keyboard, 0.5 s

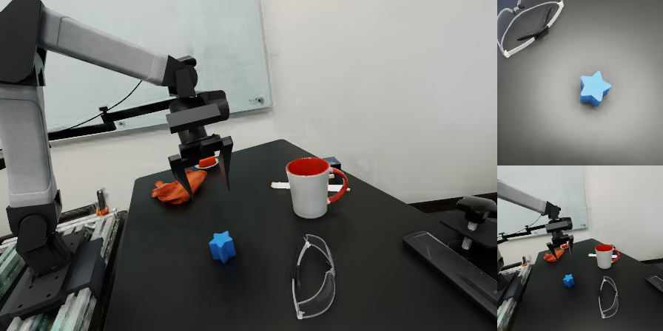R -124 249 452, 25 77 -58, -92 0 -40, 74. Camera 335, -6 41 91, 99 16 0

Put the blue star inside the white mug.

> a3 r4 s15 k3
